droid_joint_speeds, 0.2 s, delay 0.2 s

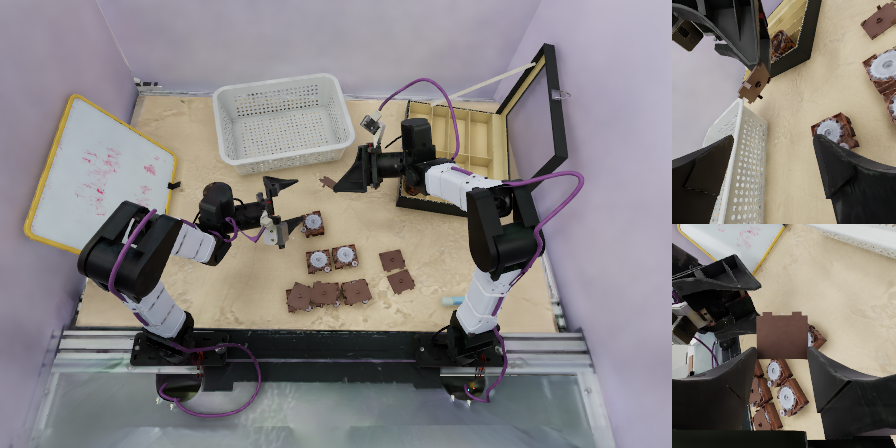R joints 17 105 63 6 -61 14, 351 -41 149, 13 95 -30, 66 -30 -69, 56. L joints -21 94 24 60 50 57, 311 63 125, 30 -95 -12, -67 -12 -74, 87. Camera -186 12 975, 46 -4 -89, 0 -100 4

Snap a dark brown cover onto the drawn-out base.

[0.08, 0.13, 0.42, -1.08, 0.14, -1.87, 0.84, 0.19, 0.35, 0.15, -0.15, 0.30, -0.65, 0.02]
